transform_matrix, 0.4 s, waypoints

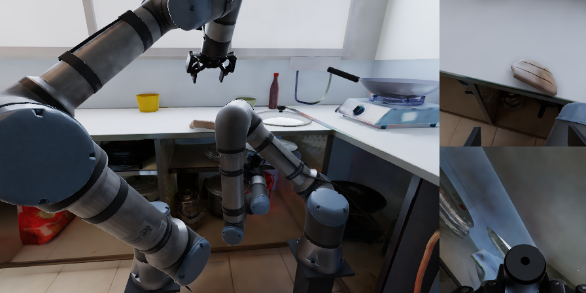R 454 -148 488, 96 -13 25, -28 -47 84, 35. L 203 90 882, 62 16 -76, 25 -97 0, 88. Camera -554 122 935, 93 -9 -35, -10 -100 0
right matrix: -0.004 -0.282 0.960 0.454 0.872 -0.471 -0.135 -0.148 0.490 0.836 0.247 0.488; gripper: 0.035
left matrix: 0.740 0.251 0.624 0.203 0.192 -0.968 0.161 0.090 0.644 0.000 -0.765 0.882; gripper: 0.088

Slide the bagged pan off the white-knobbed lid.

right matrix: -0.061 -0.250 0.966 0.446 0.869 -0.489 -0.071 -0.161 0.490 0.836 0.247 0.488; gripper: 0.000
left matrix: 0.741 0.251 0.623 0.203 0.192 -0.968 0.161 0.090 0.643 0.001 -0.765 0.882
